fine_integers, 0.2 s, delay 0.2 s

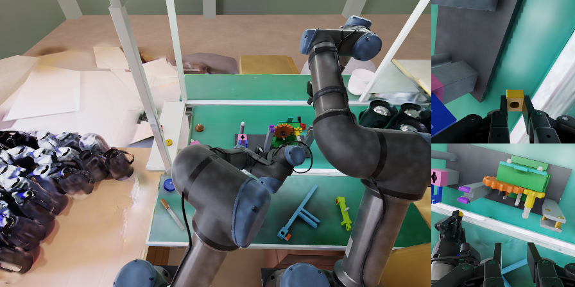R 653 -392 329, -14 21 -97, 23 -94 -24, 29. L 534 -170 53, 49 31 -81, -75 -32 -58, 18. Camera -85 -1 914, 65 2 -76, 3 -100 -1
65304,-39195,32873,-28841,-3592,1649,2855,53405,-16979,5323,-21578,13708,-3450,1836

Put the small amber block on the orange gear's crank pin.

65290,-39211,32888,-28831,-3585,1640,2856,59147,-25225,7163,-24064,8155,-9078,23
